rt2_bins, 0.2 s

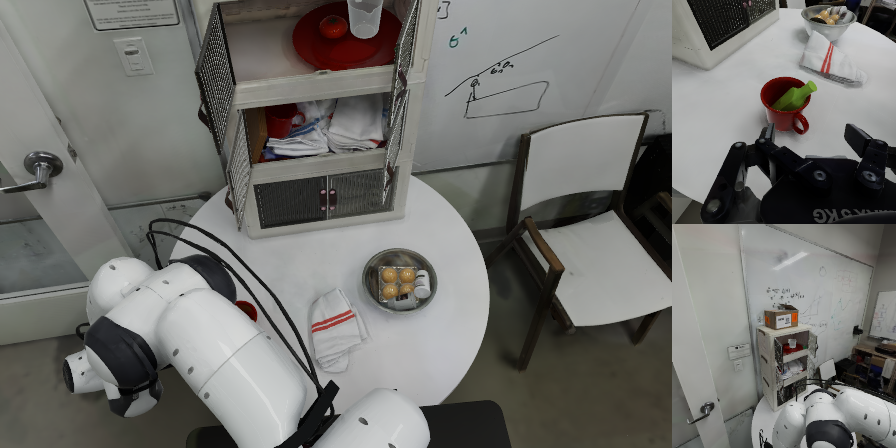R 437 277 112, 42 -69 -59, -85 -52 0, 87. Camera -118 18 1389, 56 -5 -83, -9 -100 0

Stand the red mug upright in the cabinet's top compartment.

0 128 129 125 126 129 129 0
